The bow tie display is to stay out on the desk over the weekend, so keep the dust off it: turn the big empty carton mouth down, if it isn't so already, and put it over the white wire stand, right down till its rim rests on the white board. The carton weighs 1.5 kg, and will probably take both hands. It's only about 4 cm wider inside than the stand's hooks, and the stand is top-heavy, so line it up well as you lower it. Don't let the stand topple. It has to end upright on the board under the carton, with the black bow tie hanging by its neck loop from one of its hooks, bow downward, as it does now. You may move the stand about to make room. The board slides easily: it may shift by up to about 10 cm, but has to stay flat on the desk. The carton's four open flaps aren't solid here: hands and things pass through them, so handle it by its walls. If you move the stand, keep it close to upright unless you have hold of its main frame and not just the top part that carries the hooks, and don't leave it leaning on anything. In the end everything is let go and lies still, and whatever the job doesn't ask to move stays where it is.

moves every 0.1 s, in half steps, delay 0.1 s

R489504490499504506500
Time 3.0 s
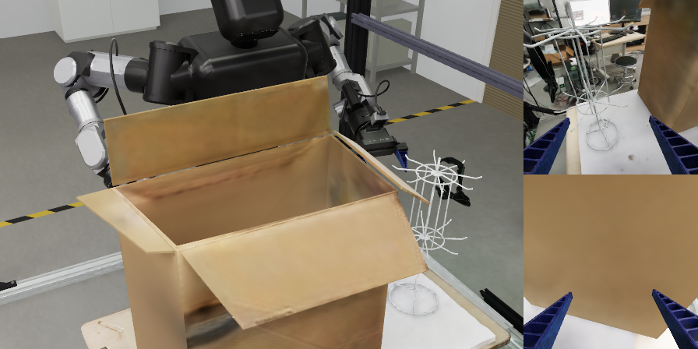C530 R454722556567527431429499430104e383660653 L591720630521524405402502479104e551661743

R476508481499510511500
R462508469494514515500
R452508462493518519500
R435502451493524523500
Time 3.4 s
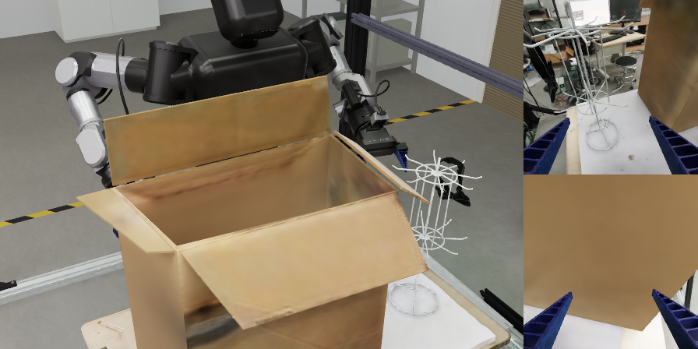C530 R448724551559531425424491436104e384662655 L591720630521524405402502479104e551661743

R424496443492528525500
R411484436487530525500
R406476433484532526500
R400466432484532526500
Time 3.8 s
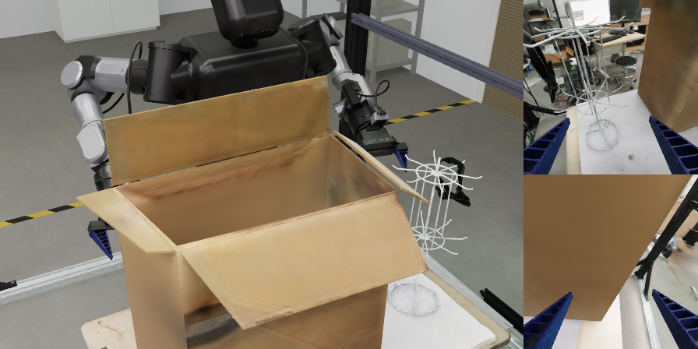C530 R430723539535535413416472455104e386666656 L591720630521524405402502479104e551661743

R400456432484532526500
R396446431484534526500
R399438430485534524500
R404428424487532525500
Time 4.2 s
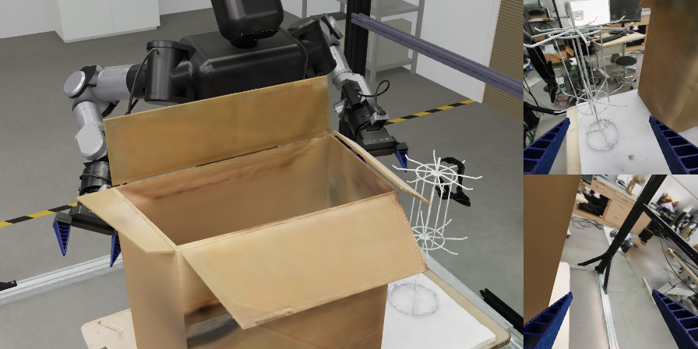C530 R408714525506529404415452480104e387673652 L591720630521524405402502479104e551661743

R411422420489530526500
R430414410493524526500
R446410404501520525500
R479400401507512526500
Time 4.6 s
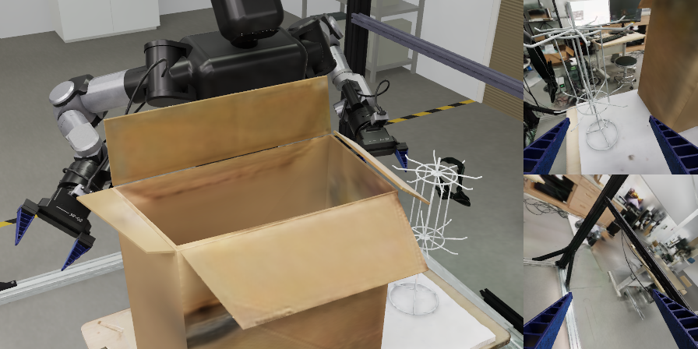C530 R392701510483523404422437498104e381675637 L591720630521524405402502479104e551661743

R502398400514506525500
R536392413520496526500
R558390427525490526500
R582394450527484523500
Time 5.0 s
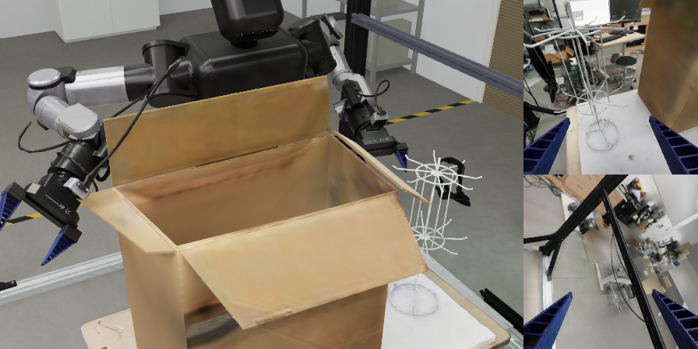C530 R394679489475533409437423490104e378653606 L591720630521524405402502479104e551661743

R593400467527480521500
R602412490528476519500
R607422506527476518500
R611436521525474517500
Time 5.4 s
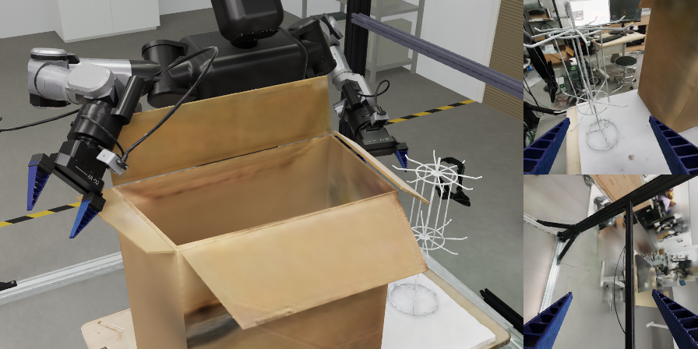C530 R415661484483550415454420462104e386633589 L591720630521524405402502479104e551661743

R611446533528472516500
R608460544528470515494
R607466551525470513494
R602480559527472514488
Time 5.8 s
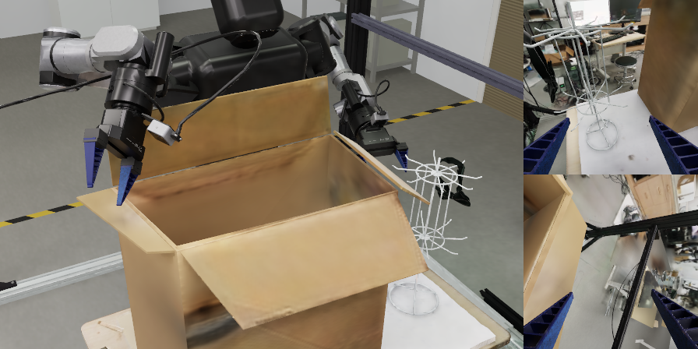C530 R438652493493566425475426437100e396620582 L591720630521524405402502479104e551661743

R601486566527470514491
R596496572527470514485
R591502576528470512489
R584508582529470513483
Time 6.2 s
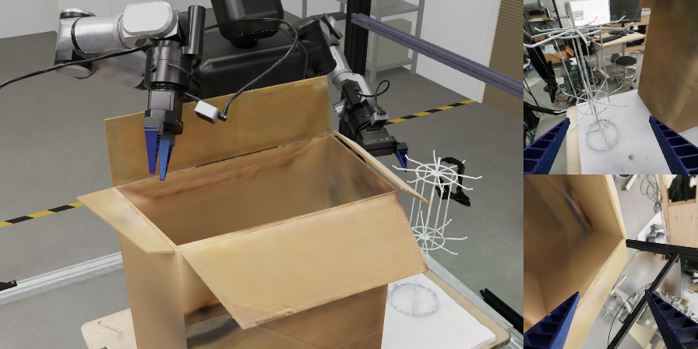C530 R457651506501578438495438422085e406611579 L591720630521524405402502479104e551661743

R578512585530472511488
R573518590530472511484
R566524590530472511489
R558528593533472510488
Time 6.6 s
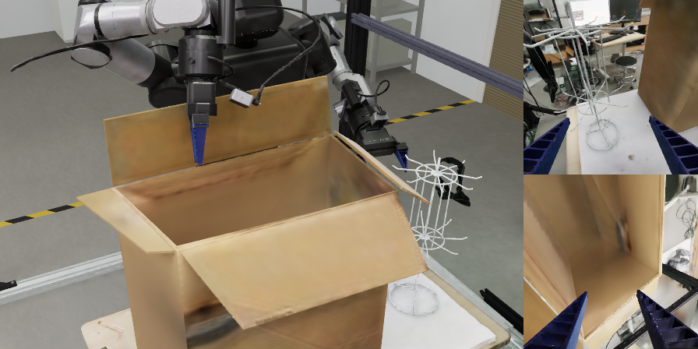C530 R476655527505592461522461410062e418603578 L591720630521524405402502479104e551661743

R552528595534474508493
R540524584529478508494
R529522574528482508500e534484504
R522518558522486505500e526486507
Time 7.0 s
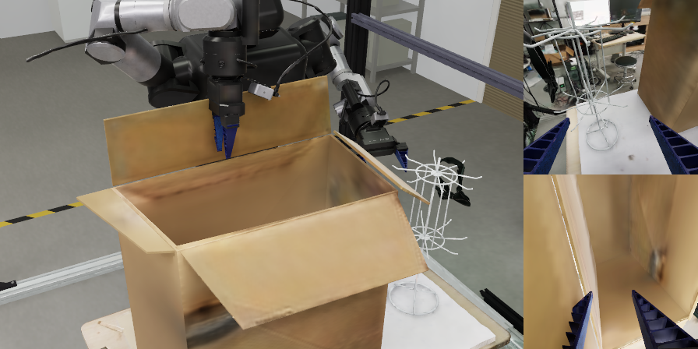C530 R486661546504599485540485410051e426600577 L591720630521524405402502479104e551661743

R516512544516490504500
R510510532512492502500
R506508523510494503500
R503504513
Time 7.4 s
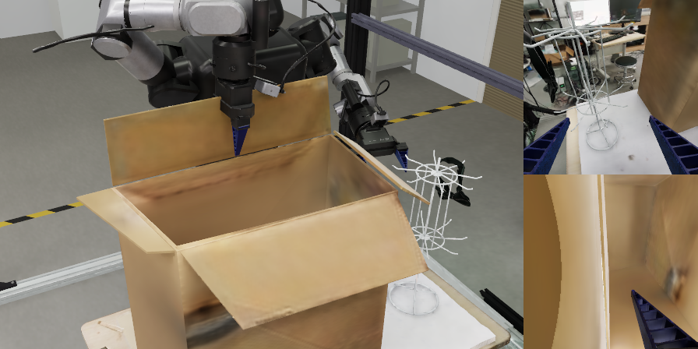C530 R489663555502600497547496412051e430599577 L591720630521524405402502479104e551661743

hold
hold
hold
R500522500
R502544501
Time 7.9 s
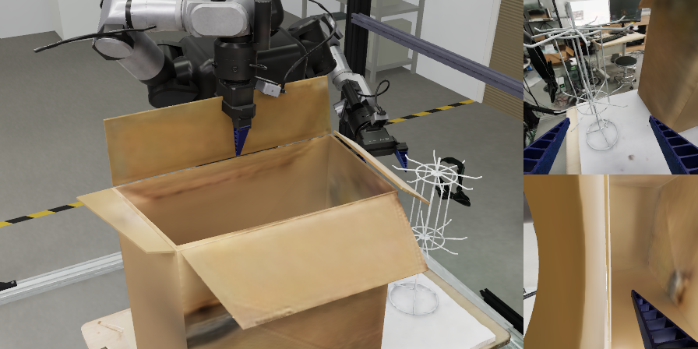C530 R490664556502600499548498412051e431599577 L591720630521524405402502479104e551661743

R498570504500502500494
R498586504500502500494
R495584504501500503487
R497574505499500502489
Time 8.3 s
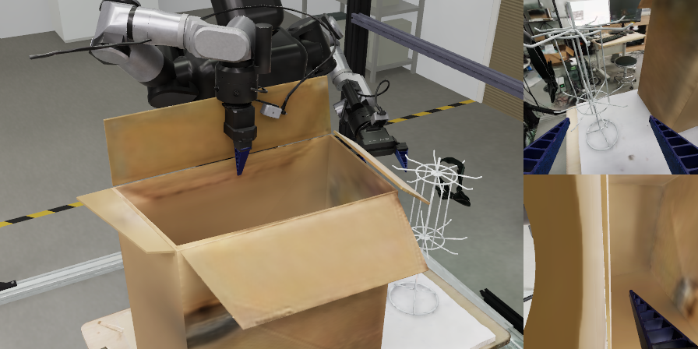C530 R490676556502600498547497412046e430601575 L591720630521524405402502479104e551661743

R498552504500500500481
R497536505502500501486
R500518500500500500471
R498508499500500500477
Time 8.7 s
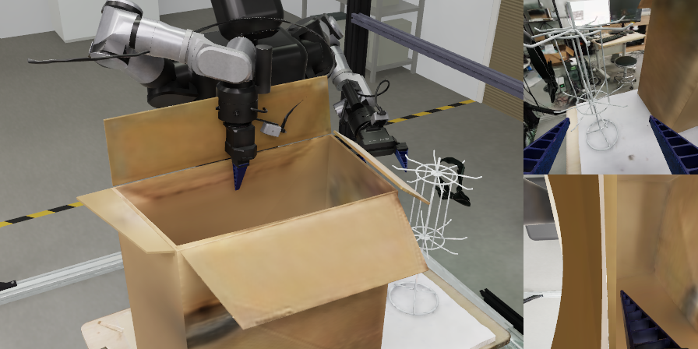C530 R490688557502600498547497412016e430603572 L591720630521524405402502479104e551661743

R500502500500500500491
R501502498500500500495
R499502497500500500494
R499502497500500500494
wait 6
R504490493502500501494
R506478489504500502494
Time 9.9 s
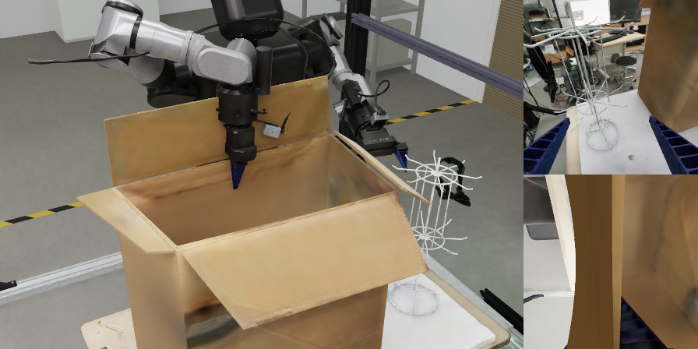C530 R490688557502600499548498412006e430603572 L591720630521524405402502479104e551661743

R510458480507502504494
R517446475512500504495
R522440471512502504495
R525438465512502504494
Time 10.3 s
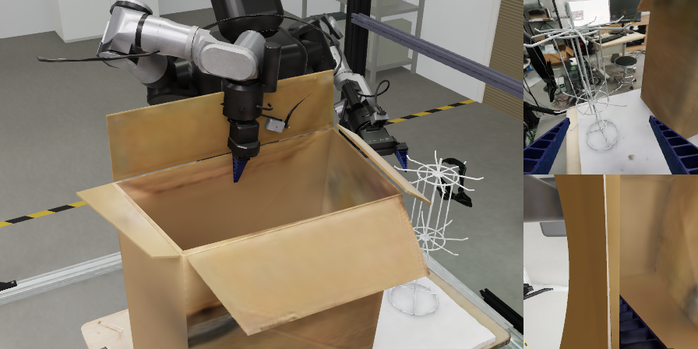C530 R491681554496600508548509413006e436603571 L591720630521524405402502479104e551661743

R524444467508502502494
R523454473505502498494
R515468483
R512478490
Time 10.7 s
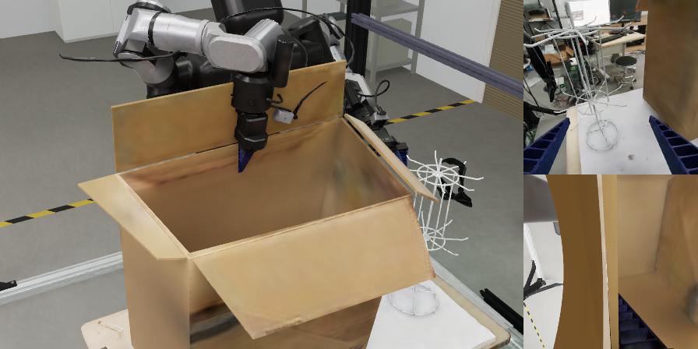C530 R494672549492599515547516413006e445603570 L591720630521524405402502479104e551661743

R508486493
R506490497
R505492498
R505492498
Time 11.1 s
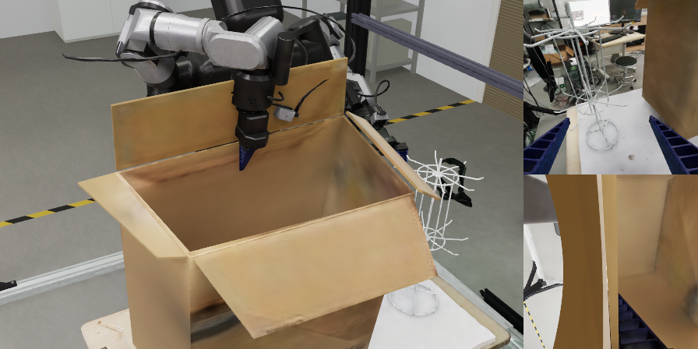C530 R494671549493599515547516413006e446603570 L591720630521524405402502479104e551661743

R505492498
R505492498
R505494498
R504494497
R504496497
hold
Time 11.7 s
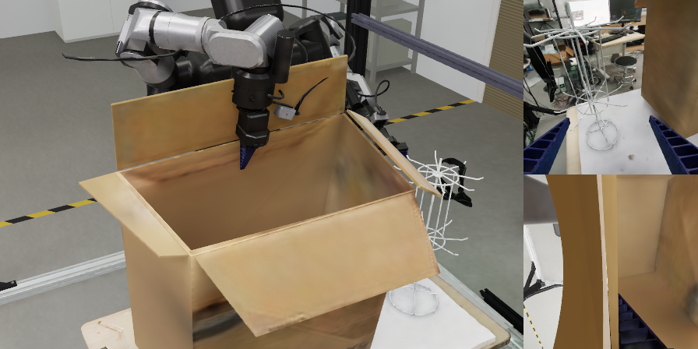C530 R495670548494599514547516413006e446603571 L591720630521524405402502479104e551661743

hold
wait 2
R504500500502506501494
R508500497502512501494
R509504496502518501494
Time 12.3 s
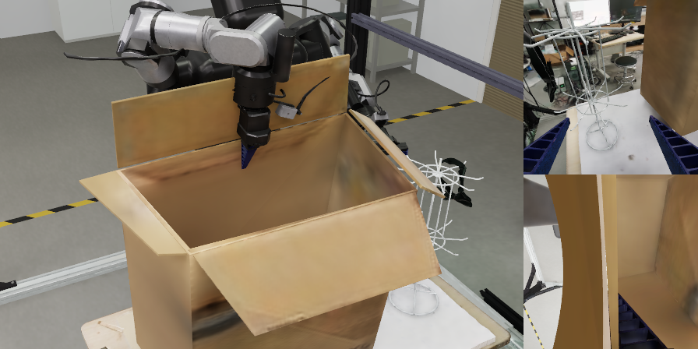C530 R496669548495599514545515412006e447603571 L591720630521524405402502479104e551661743

R508506493501522503494
R512506490501528503494
R514506489500532500494
R512506486500540500494
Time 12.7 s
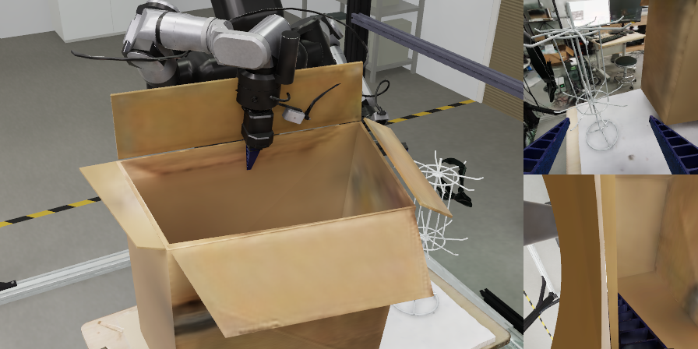C530 R499670547497599515528515405006e450604570 L591720630521524405402502479104e551661743

R512506481502544501494
R508506480502544501494
R504504479501544503494
R502504479501544503494
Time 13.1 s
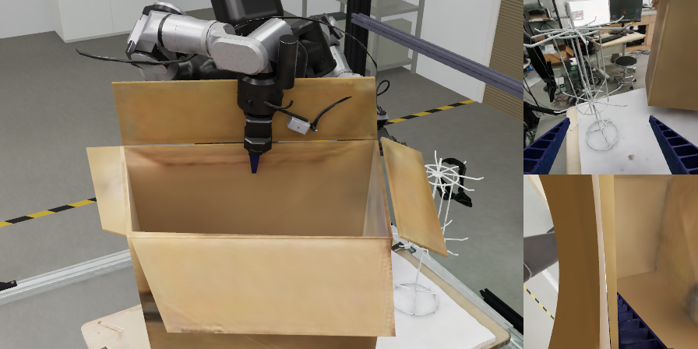C530 R501670544502599515501515401006e453605570 L591720630521524405402502479104e551661743

R499504477502546501494
R496504478502546501494
R495502475502544501494
R493502474502544501494
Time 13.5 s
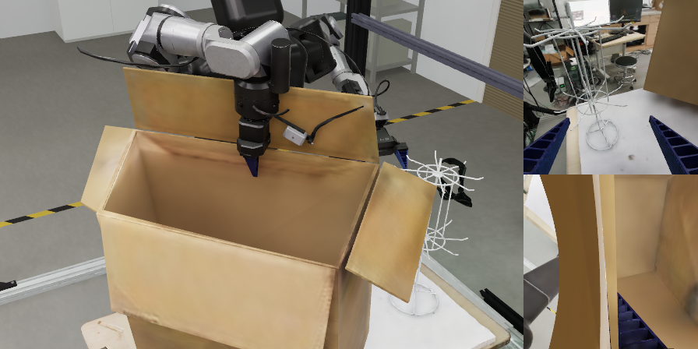C530 R502670539507599514464516408006e454606569 L591720630521524405402502479104e551661743

R492502476502544501494
R490502475503544499494
R490502472503546499494
R491502470503546499494
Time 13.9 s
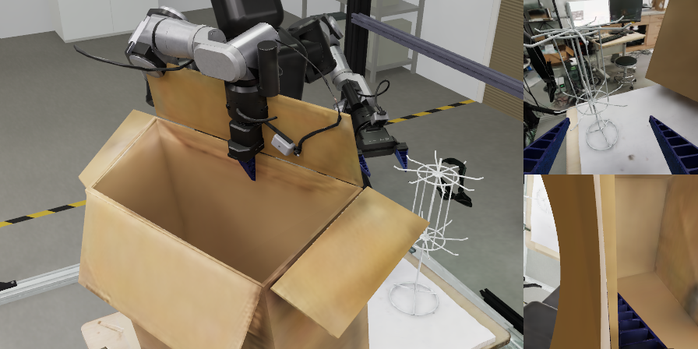C530 R502669535512599513440517422006e453606569 L591720630521524405402502479104e551661743

R490500472504544500494
R490500472503544499494
R492500471503544499494
R493498469504544497494
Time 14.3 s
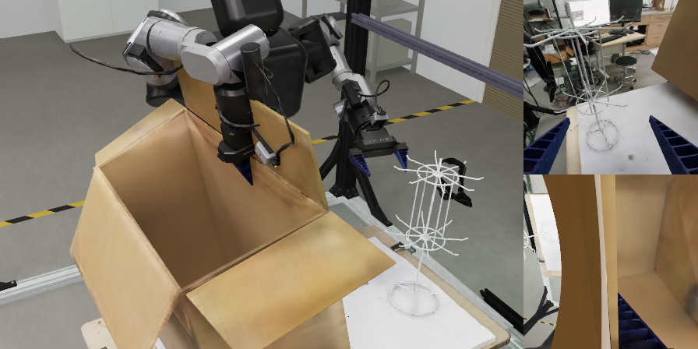C530 R501668528517598509415519450006e452608568 L591720630521524405402502479104e551661743

R496498469504544497494
R496498469502544496494
R495498466502546496494
R500496464503544495494
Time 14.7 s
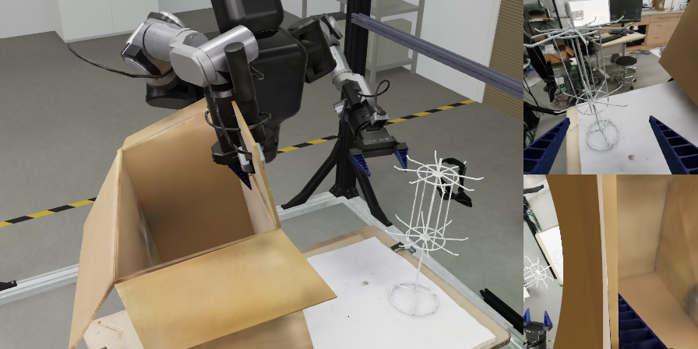C530 R501667521522597503404523481006e451608567 L591720630521524405402502479104e551661743

R505496464501544494494
R506498463498544495494
R506494463498542495494
R510494463499542493494
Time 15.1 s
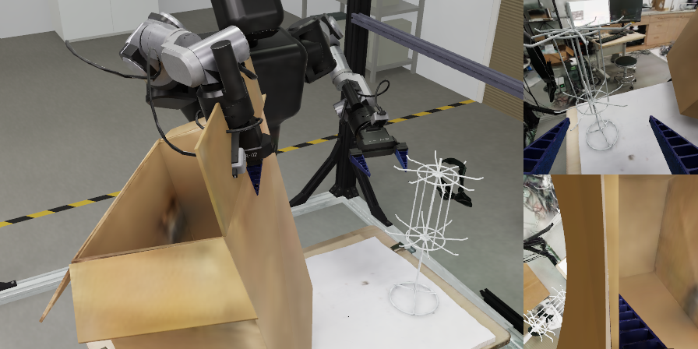C530 R502666514526596495404527510006e451609567 L591720630521524405402502479104e551661743

R514494460498544490494
R514494455497542492494
R513494457496542491495
R517500455495544493494
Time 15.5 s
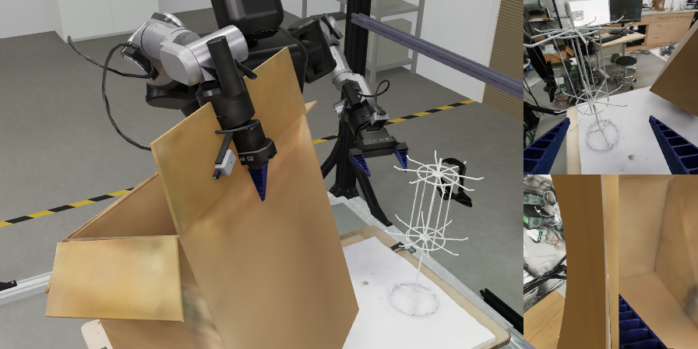C530 R506664504529594483416534543006e452609567 L591720630521524405402502479104e551661743

R518500456493542492495e500502500
R518504457491540491494e497500501
R521506459492536489495
R519504467492532494495
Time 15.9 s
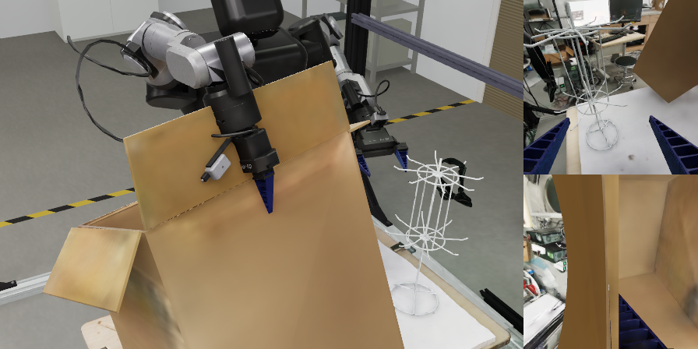C530 R509664495528591469436541565006e452608567 L591720630521524405402502479104e551661743

R514504469491530495495
R509502473493524496495
R511498479493518496495
R508498484495514497495
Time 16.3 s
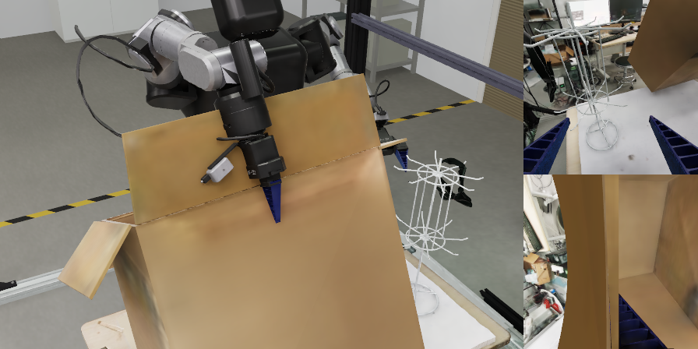C530 R512665489524589460452547574006e455607568 L591720630521524405402502479104e551661743

R505496487494510499495
R502496492e496504495
R501496494e492506494
hold
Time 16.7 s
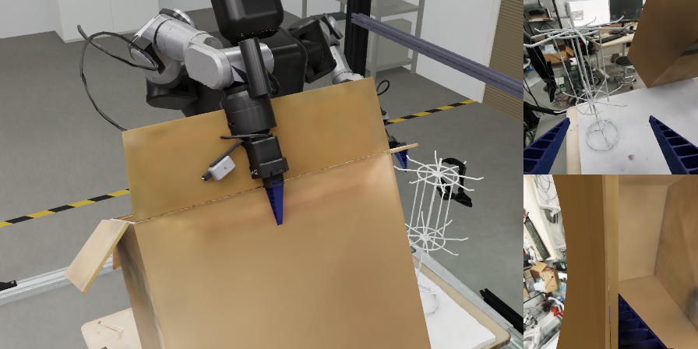C530 R513665488521587456456549576006e455607569 L591720630521524405402502479104e551661743

hold
hold
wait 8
R499510497
R499522497497500501495
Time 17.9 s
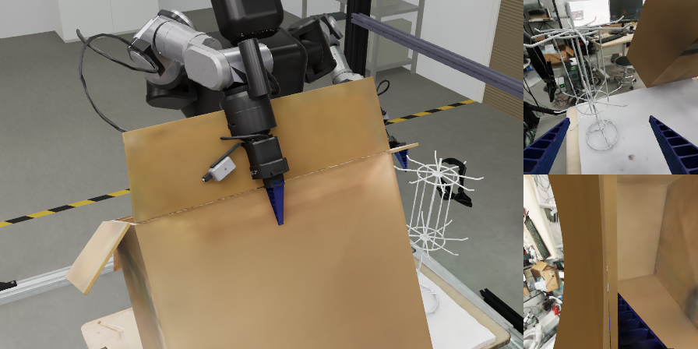C530 R513665487522587456457549576006e455607568 L591720630521524405402502479104e551661743

R498526499
R497520501499500502495
R496508500497500501515
R490504502497500501515
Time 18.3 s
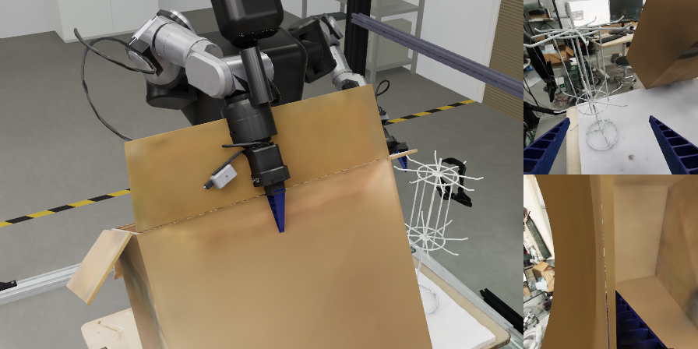C530 R514668486522586454457551574008e453607568 L591720630521524405402502479104e551661743

R474502507500500500510
R460510513502498501500e451494499
R439506509502498501500e432494501
R434504511503496499500
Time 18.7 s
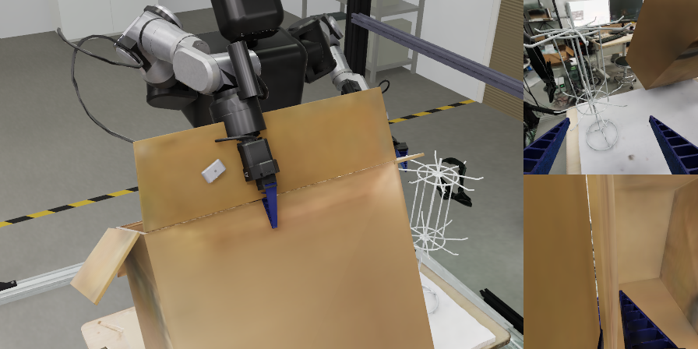C530 R508665485525583450458555572020e446605569 L591720630521524405402502479104e551661743

R414502510498498499500
R399506509497500501500
R390514508501496498500
R389514506501492494500
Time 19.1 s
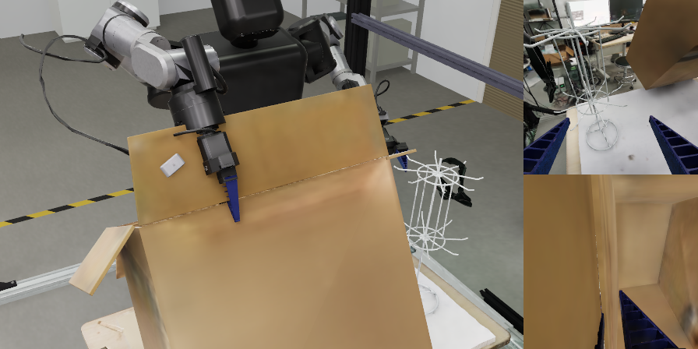C530 R491662485528580447459560569020e427605572 L591720630521524405402502479104e551661743

R384520510505490487500
R390524517506484480500
R415528535506480476500
R439530552507478474500
